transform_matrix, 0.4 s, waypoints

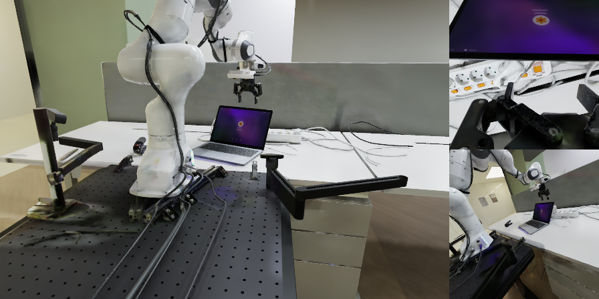R 697 -169 204, 11 -4 -99, 32 95 0, 84. Camera -780 -333 438, 93 18 -31, 19 -98 0
matrix: -0.941 0.320 0.110 0.697 0.318 0.947 -0.039 -0.169 -0.116 -0.002 -0.993 0.204; gripper: 0.084

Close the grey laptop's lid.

matrix: -0.941 0.317 0.117 0.672 0.314 0.948 -0.042 -0.161 -0.124 -0.003 -0.992 0.168
